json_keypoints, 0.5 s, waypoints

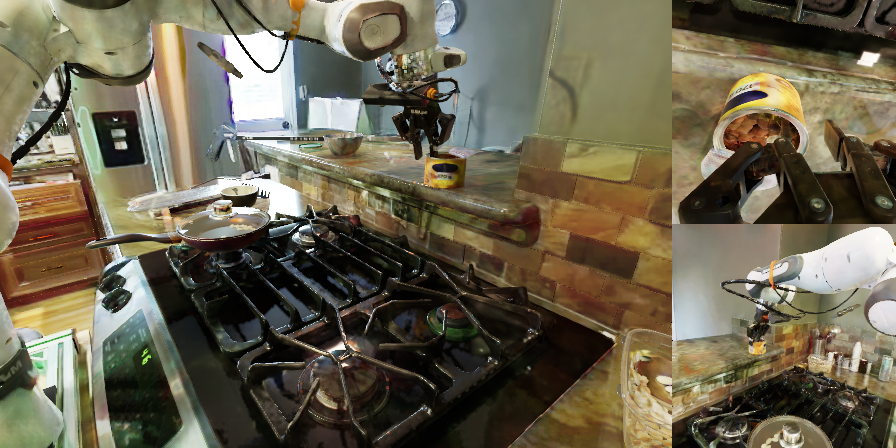R 781 5 234, 30 5 -95, -17 98 0, 37. Camera 177 -539 384, 52 77 -36, 83 -56 -2
{"arm": {"points": [744.6, -0.9, 347.8, 786.0, -22.5, 233.7, 776.2, 33.3, 233.6]}}

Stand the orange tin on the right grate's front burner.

{"arm": {"points": [749.9, -1.0, 346.3, 791.9, -3.8, 233.5, 788.3, 15.9, 233.4]}}
